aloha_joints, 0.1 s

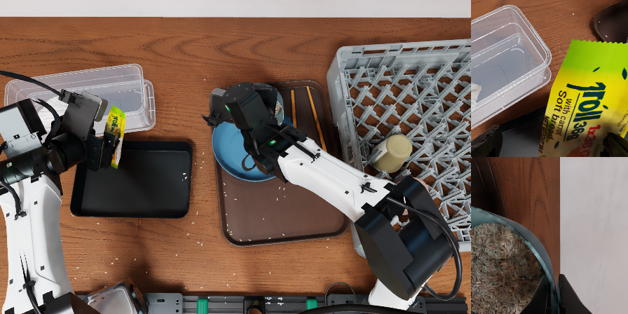R joints 41 108 71 -1 34 -65, 446 -6 168, 85 -2 -52, 52 -4 85, 4. L joints 23 76 57 -39 32 37, 332 298 202, 63 -29 -72, -40 -92 1, 61. Camera 26 39 914, 34 0 -94, 0 -100 0
[0.405, 1.323, 0.989, -0.676, 0.559, 0.648, 0.67, 0.710, 1.883, 1.232, -0.024, 0.593, -1.126, 0.05]

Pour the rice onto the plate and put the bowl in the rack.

[0.405, 1.323, 0.989, -0.676, 0.559, 0.648, 0.67, 0.778, 1.856, 1.079, 0.288, 0.778, -1.315, 0.00]
